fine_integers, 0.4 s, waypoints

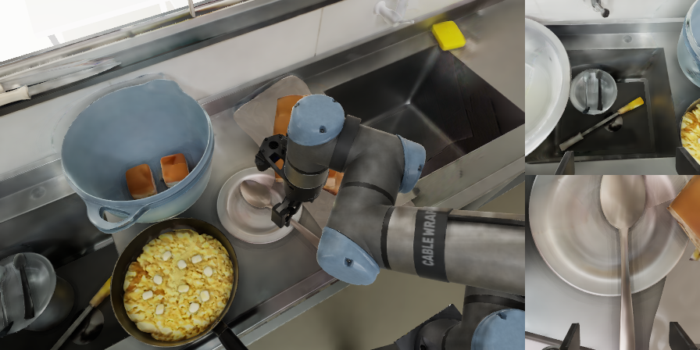R 394 -211 127, 0 0 -100, 29 -96 0, 78. L 379 407 432, 47 -1 -88, -1 -100 1, 88. Camera 152 5 798, 46 -24 -86, -47 -88 0
39413,-21089,12661,31028,4621,28,7780,37872,40747,43159,30348,-93,7663,8754

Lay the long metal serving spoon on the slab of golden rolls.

38272,-21768,11585,31031,4737,-80,7743,37874,40748,43162,30347,-92,7664,8760
